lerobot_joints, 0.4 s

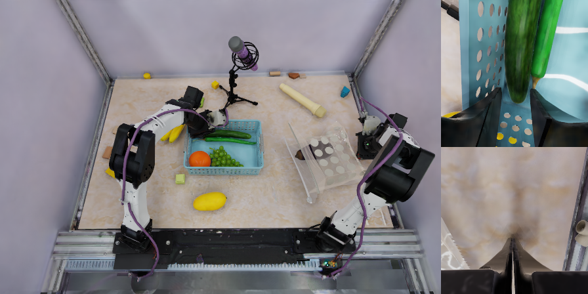R joints -35 104 63 -29 -14 -33, 317 -494 18, 41 2 -91, 1 -100 -1, 0. L joints -23 116 86 -37 16 59, 421 118 48, 24 -39 -89, -97 -14 -20, 33. Camera -159 13 964, 48 3 -87, 0 -100 -3
{"right_j1.pos": -34.7, "right_j2.pos": 104.1, "right_j3.pos": 63.4, "right_j4.pos": -28.7, "right_j5.pos": -14.1, "right_j6.pos": -32.7, "right_grip.pos": 0, "left_j1.pos": -22.5, "left_j2.pos": 115.9, "left_j3.pos": 86.3, "left_j4.pos": -37.0, "left_j5.pos": 15.7, "left_j6.pos": 59.2, "left_grip.pos": 38}

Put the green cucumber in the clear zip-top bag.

{"right_j1.pos": -34.7, "right_j2.pos": 104.1, "right_j3.pos": 63.4, "right_j4.pos": -28.7, "right_j5.pos": -14.1, "right_j6.pos": -32.7, "right_grip.pos": 0, "left_j1.pos": -22.4, "left_j2.pos": 117.0, "left_j3.pos": 84.6, "left_j4.pos": -33.7, "left_j5.pos": 15.8, "left_j6.pos": 59.2, "left_grip.pos": 37}
